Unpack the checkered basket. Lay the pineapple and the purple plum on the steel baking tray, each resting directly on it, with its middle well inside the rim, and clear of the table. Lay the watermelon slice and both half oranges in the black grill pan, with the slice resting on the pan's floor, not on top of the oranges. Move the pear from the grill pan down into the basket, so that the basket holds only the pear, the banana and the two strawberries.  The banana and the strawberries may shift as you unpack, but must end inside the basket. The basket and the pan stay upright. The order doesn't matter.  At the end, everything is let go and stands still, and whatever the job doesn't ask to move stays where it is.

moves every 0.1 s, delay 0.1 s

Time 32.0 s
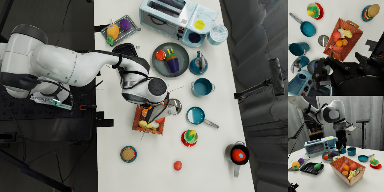C577 R507765302500600500404500472086e398653318

R505557497501500500481
R505575496500501500491
R504581495
R503581495
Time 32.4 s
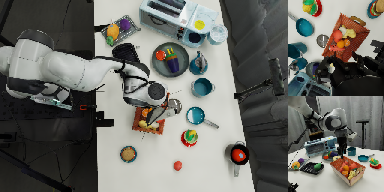C577 R508785302501600502404501473066e405658314

R503570497
R503559498
R504546498497500501500
R504537497497500500500
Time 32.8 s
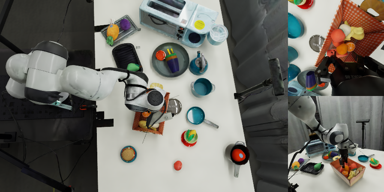C577 R507802302500600503404501473066e412664310

R505523497497500500500
R506513496496500500500
R506506496496500500500
R506502496496500500500
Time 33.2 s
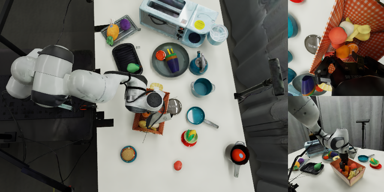C577 R507807303500600503404501473066e415667309

R505502496496500500500
R505502496496500501500
R504503497
R503503498
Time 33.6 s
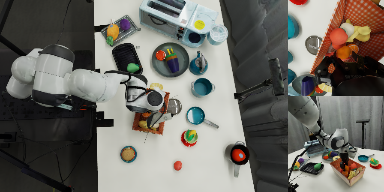C577 R508807302501600500404501473066e416668310

R501503499
R499502499
R498500499
R498499499
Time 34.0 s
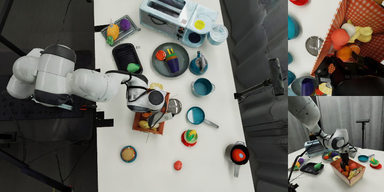C577 R509808302500600500404500473066e416669310

R498498500
R498498500
R498499500
hold
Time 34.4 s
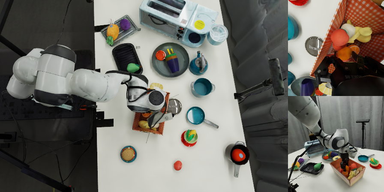C577 R509808301500600500404500473066e417669310

hold
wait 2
R499499501501500500460
R499498500501500500460
R499498500501500500460
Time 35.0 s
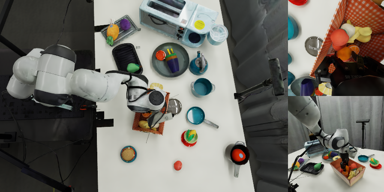C577 R508808301499600500404499473054e417669310

R500498501501500499460
R500499501501500499460
R500499501501500499460
R500484501500500500460
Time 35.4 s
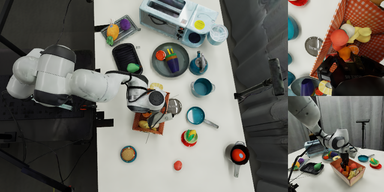C577 R508807301500600500404500473047e416668310

R499469501
R499446501
R499428501
R492422511500505500490
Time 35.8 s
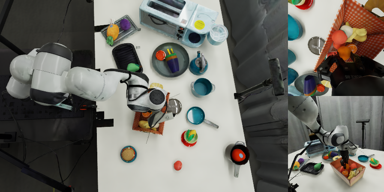C577 R509797301500600499404499474047e411664312

R485423522500510500490
R472447543500524500490
R460470559499536500490
R452491570498544501490
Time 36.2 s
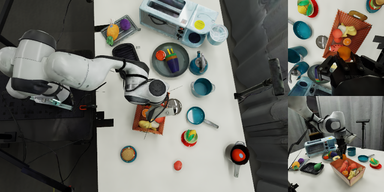C577 R506777310500600500400500492047e401655319

R449501574498547501490
R451506574497549500490
R454508571497550498490
R455512571497550498490
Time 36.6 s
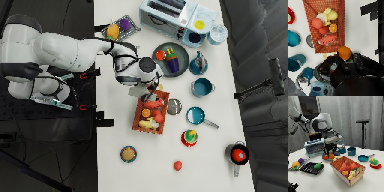C577 R492779333495600498408497538047e394650328

R456516571497550497490
R457520571497550497490
R458524571497549497490
R459526570497549498490
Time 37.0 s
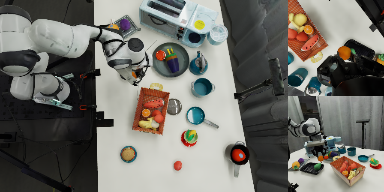C577 R478785356494600496437499578047e390648335

R461527569497549498490
R466533562498546498490
R472540555498543498490
R482547537499529498490
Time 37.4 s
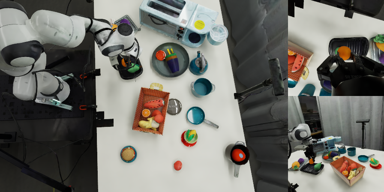C577 R465792376492600496480502598047e392649339

R491552522500517499490
R499550509500509499490
R503547503501505499490
R505540502501503499490
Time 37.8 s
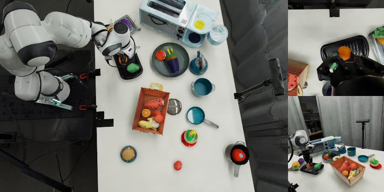C577 R462805380492600497493503600047e400653340

R506534504
R507522505
R507514506
R507508506
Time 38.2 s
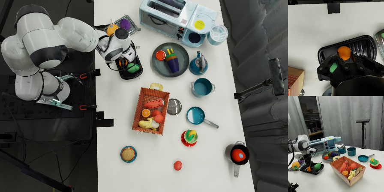C577 R461812380492600497494502600047e406657340

R507505505
R506504504
R506504503
R504504503
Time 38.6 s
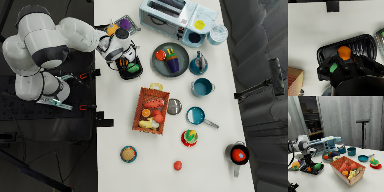C577 R462813381493600497494502600047e407658341

R503504502
R502503501
hold
hold
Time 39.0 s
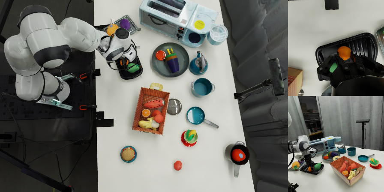C577 R463814381493600497495502600047e408658341

hold
hold
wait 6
R499499500500500500514
R499498500500500500514
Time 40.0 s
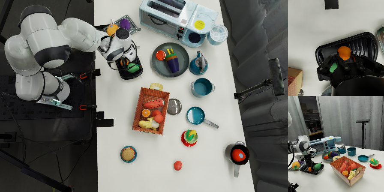C577 R463814381493600498495502600046e408658341

R499498500500500500514
R499498500500500500508
R500484500
R501470501
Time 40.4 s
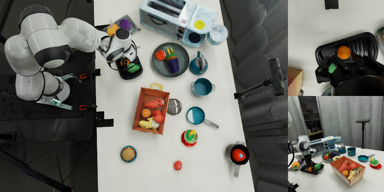C577 R463814381493600498494502600060e407657341

R502449499
R502433496
R510426480
R516426466
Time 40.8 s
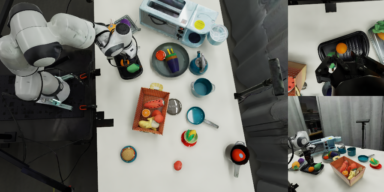C577 R466799382494600498496502600060e398652340

R525444448500500500500
R530462437
R534479431502500501500
R536490430502500501500
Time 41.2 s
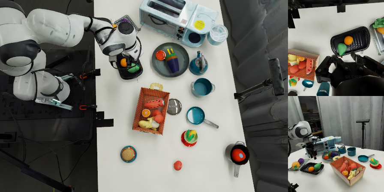C577 R476783365498600496497504600060e388647337

R539496431503500501500
R541499433503500502500
R543504435503500502500
R545509435503499502500
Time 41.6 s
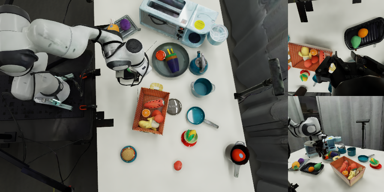C577 R489781339500600497500503600060e392649331

R546514437503499502500
R545518438503499501500
R541519446502499502500
R537519453502498502500
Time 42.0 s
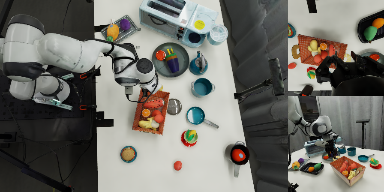C577 R499783322501600499501501600060e399652326

R531517463502498502500
R527515469502498502500
R518511480501498502500
R511508489501498502500
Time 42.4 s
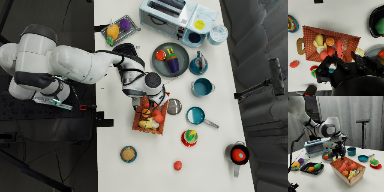C577 R507786312501600499502501600060e405657321

R506506496501497502500
R502504498501497502500
R501504498501497502500
R500504498501498502500
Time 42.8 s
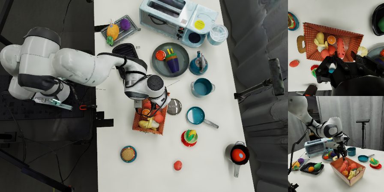C577 R508787311501600500501500600060e407658320

R501504498
R501503499
R501502499
hold
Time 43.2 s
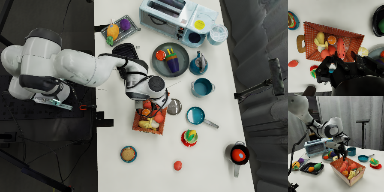C577 R508788311500600500500500600060e408659320

hold
R500499502
R499499502
R499499502
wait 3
R499513501
R499527501
R500543502
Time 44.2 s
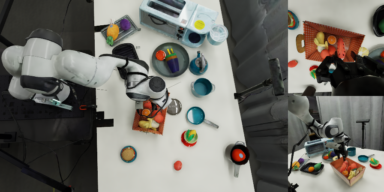C577 R508791311499600501499499600060e410661319

R502554501
R503555500
R504551499498499498500
R505541498497499498500
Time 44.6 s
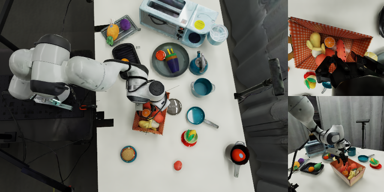C577 R507804312498600503499497600060e415665317

R506533499497500498500
R507520498497500498500
R508511498497501498500
R508505497497501498500
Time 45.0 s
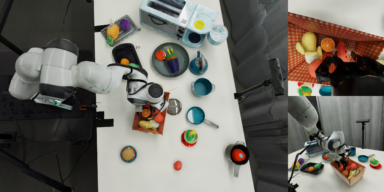C577 R507812312498600503498497600060e419669316

R507502496497501498500
R506502497497501498500
R505503497497501498500
R504503498497500498500
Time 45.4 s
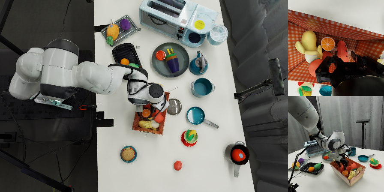C577 R508812312499600502499498600060e420670316

R502503499
R501502500
hold
hold
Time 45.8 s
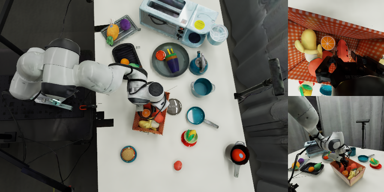C577 R509813312500600500499500600060e420670317

hold
hold
hold
R499499500500500500460
R499499500500500500460
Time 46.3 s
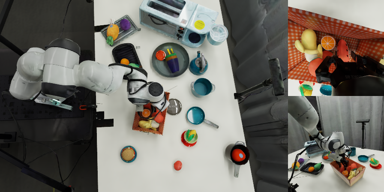C577 R509813312500600500499500600058e420670317

R499499500500500500460
R499499500501500501460
R499499501501500501462
R498499501501500501463
